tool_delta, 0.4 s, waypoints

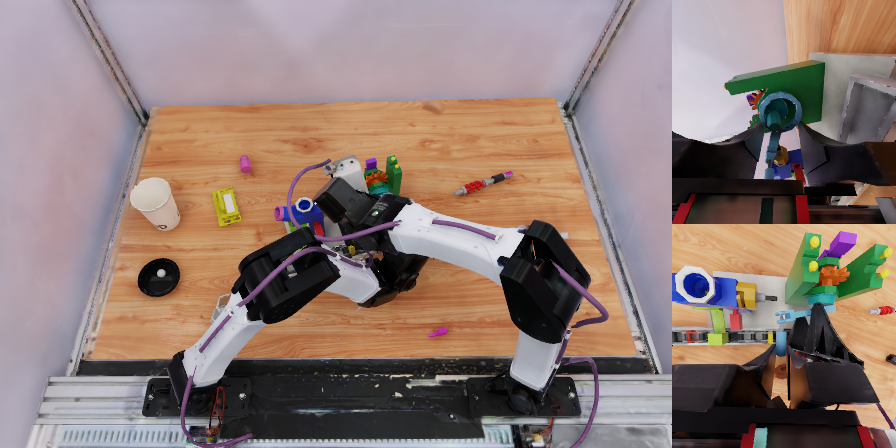R 13 830 490, -9 73 68, 95 -14 29, 14. L 54 870 558, -1 17 99, -12 98 -17, 52. Camera 955, -3 86 51, 100 4 0

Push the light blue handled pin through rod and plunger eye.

R523505496505504502486 L496488497498484519460
